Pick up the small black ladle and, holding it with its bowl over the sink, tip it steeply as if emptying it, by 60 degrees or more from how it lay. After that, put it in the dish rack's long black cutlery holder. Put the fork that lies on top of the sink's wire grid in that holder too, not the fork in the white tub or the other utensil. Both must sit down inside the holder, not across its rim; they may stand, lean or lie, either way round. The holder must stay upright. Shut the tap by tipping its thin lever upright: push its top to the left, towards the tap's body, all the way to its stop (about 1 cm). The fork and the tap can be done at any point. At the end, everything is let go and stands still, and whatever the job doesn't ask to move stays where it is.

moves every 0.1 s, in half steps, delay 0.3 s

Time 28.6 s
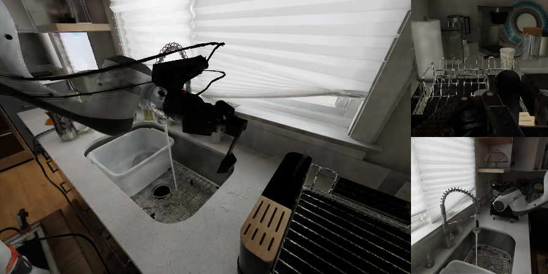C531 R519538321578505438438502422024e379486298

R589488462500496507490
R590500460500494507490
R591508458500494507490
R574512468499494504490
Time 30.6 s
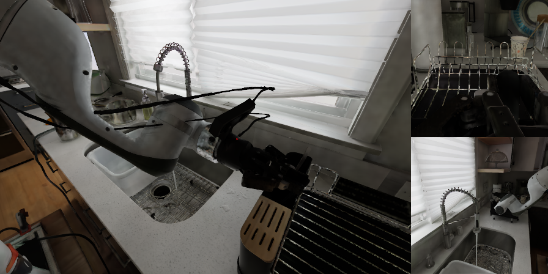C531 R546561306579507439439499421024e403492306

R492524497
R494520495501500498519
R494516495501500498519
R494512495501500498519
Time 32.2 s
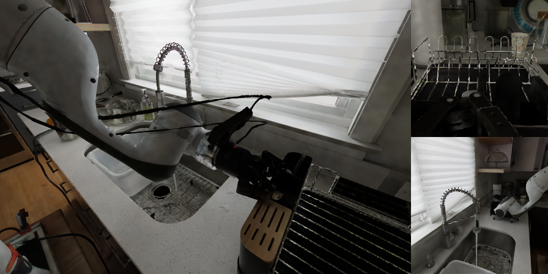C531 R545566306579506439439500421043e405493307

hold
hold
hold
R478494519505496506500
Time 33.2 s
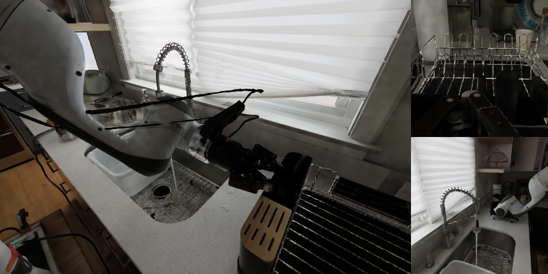C531 R540563311581510442442501419043e399491305

R422532551516486532500
R422542554516486535500
R422548554516486535500
R425552554516484535500
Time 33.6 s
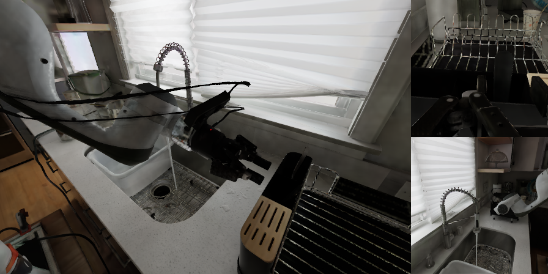C531 R531564318582523448446501416043e390488301

R428556553516484535500
R428558553516484535500
R448540539512488527500
R450540540511488526500
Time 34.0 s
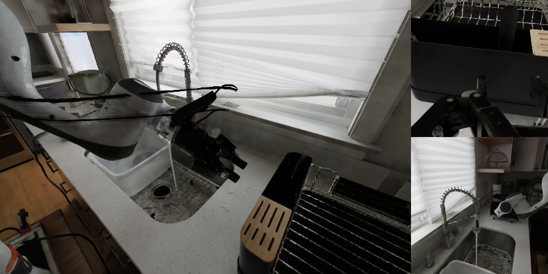C531 R520571325581539456452500412043e383486297

R448546543512488527500
R441556548513486530500
R456542539509488524500
R456544539511488526500
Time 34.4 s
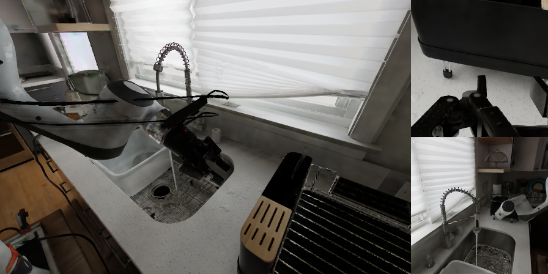C531 R511579331577551463457499410043e380486295

R452550541512488527500
R444558548513486530500
R458544539510488523500
R457546540509488524500
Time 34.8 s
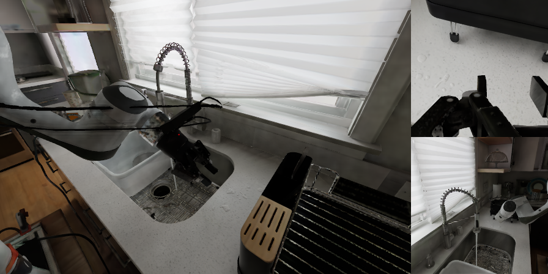C531 R504586336573562469462499408043e379485294

R456550542511486526500
R450560547511486528500
R463548540509488524500
R463552542509488524500
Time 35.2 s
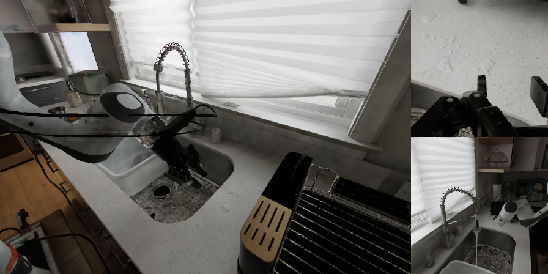C531 R496595341566571475467498406043e378485294

R462560547510486527500
R457570550510486530500
R468558543508488526500
R469560544508488526500
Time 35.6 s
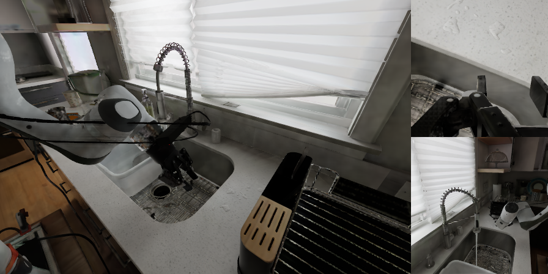C531 R488602346559578481472498404043e379485295

R467562548508486526500
R459570552508484529500
R469558544506486525500
R469560544506486525500
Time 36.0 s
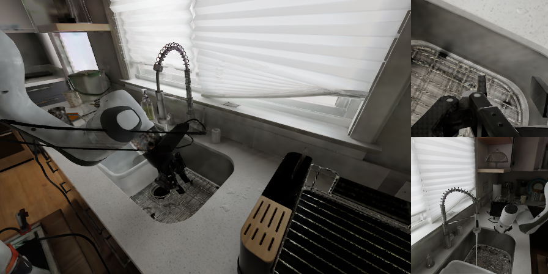C531 R481611350550586486477497403043e382486297

R467562548507486528500
R462570551507484530500
R474558545508486523500
R474560545508486523500
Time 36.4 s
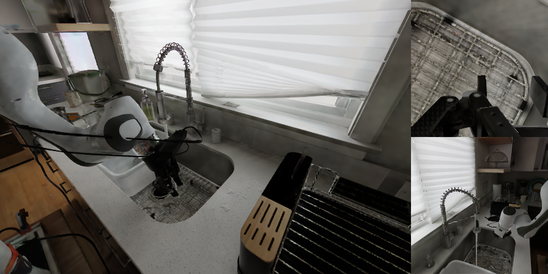C531 R474619355539591490483496402043e385486300

R470564547508484526500
R463572552507484530500
R475560546506486522500
R474562551506486522500
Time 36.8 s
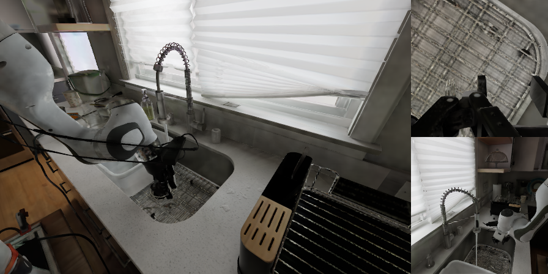C531 R467628359527596493489496401043e389488304

R474564555508484523500
R470568560508484526500
R482560554507486520500
R488556549506488519500
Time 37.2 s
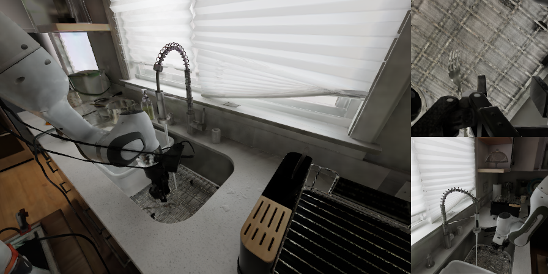C531 R459637363514599495496496400043e393490310

R495550544505488516500
R497546540506490515500
R500540537506492515500
R501534536506494512500
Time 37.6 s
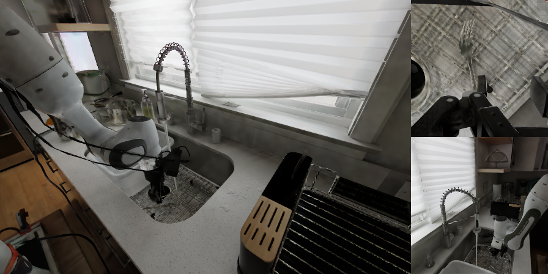C531 R452645368503600496502496400043e397493316

R503528532504494511500
R504524531506494509500
R504522531506496509500
R504522528504496511500
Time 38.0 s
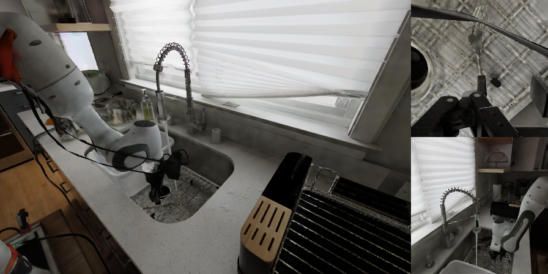C531 R449650370497600497506497400043e401495319

R504522528504496511500
R506518525504496508500
R508514523504498508500
R509508522504498505500
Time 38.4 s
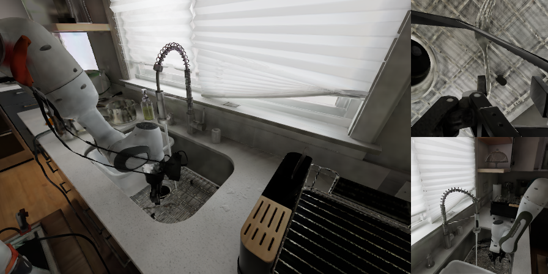C531 R448652371495600498508498400043e402496321

R512506521504498505500
R511504518504498505500
R511504518504498505500
R511506516
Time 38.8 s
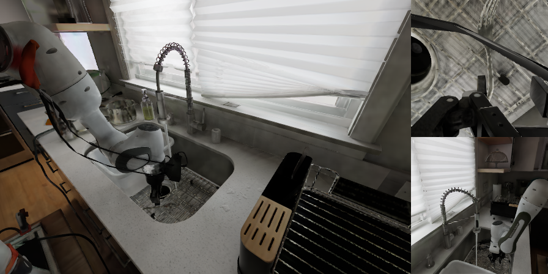C531 R447653372493600498509498400043e404497322

R507506510
R504504505
hold
hold
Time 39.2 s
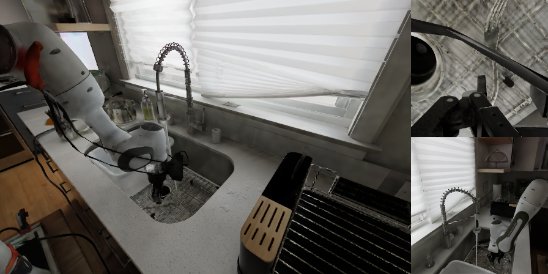C531 R448654374492600499510500400043e405498322

hold
hold
hold
hold
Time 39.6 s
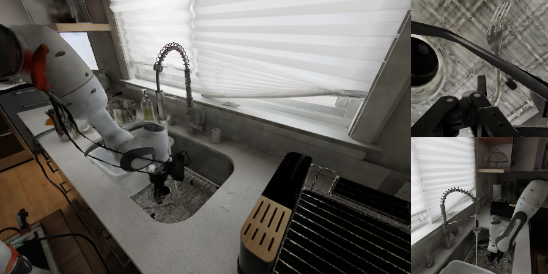C531 R449654375491600499510500401043e406499322

hold
hold
hold
hold
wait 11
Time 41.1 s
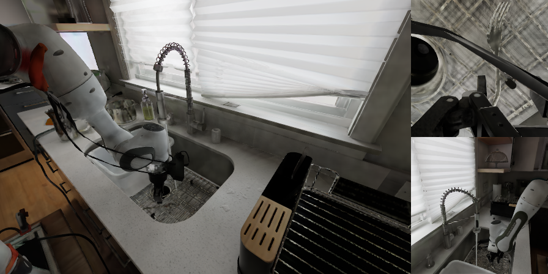C531 R449654374491600499510500401043e406498322

hold
R500530503500498500500
R501552506500496500500
R500564507500494500500
R504574511501494498500
R506574515502494497500
R511568518502494497500
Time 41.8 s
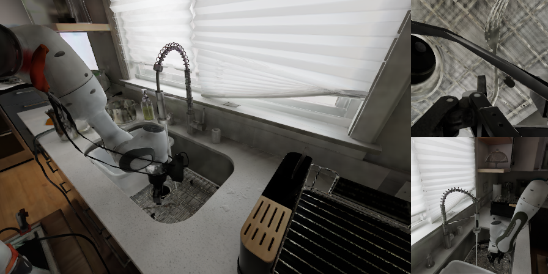C531 R448655374490599498510499401043e406499323

R514554518504494495500
R514548518502494494500
R515542516502494494500
R514540515501494496500
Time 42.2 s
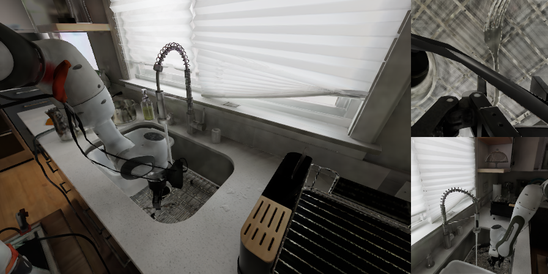C531 R446663373489599498511499401043e410503326

R514540515501496496500
R515542514502496494500
R515542514502496494500
R515536514502496494460
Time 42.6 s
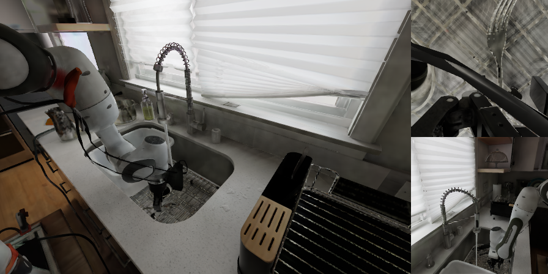C531 R446666373489599498511499401043e412505328

R515530514501496496460
R515524514501496496462
R515522514502496494471
R513520512501496496480
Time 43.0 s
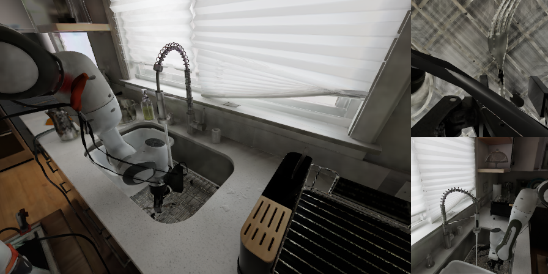C531 R446669373489599498512500401034e414507329

R513520512501496496490
R510520510502498497494
R508520509502500497494
R502520504501502498494
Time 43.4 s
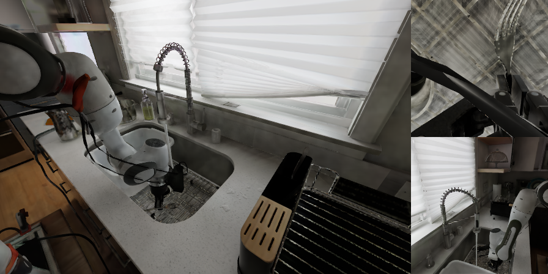C531 R447669374490599498513500401007e414507330

R500520500
R498520499
R497520498
R497520498
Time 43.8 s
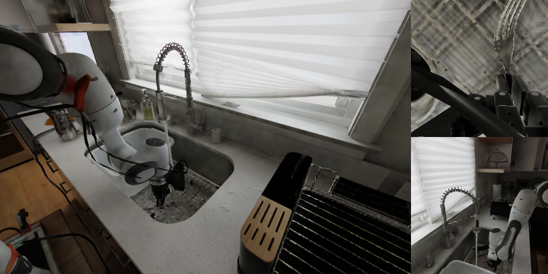C531 R448669375492600499514501401007e414508330

R497520498
R497520498
R497520498
R497520498
R497520498
R497520498
R495520496
R495520496
R495520496499502502514
R495520496499502502514
R495520496499502502513
R498512499
hold
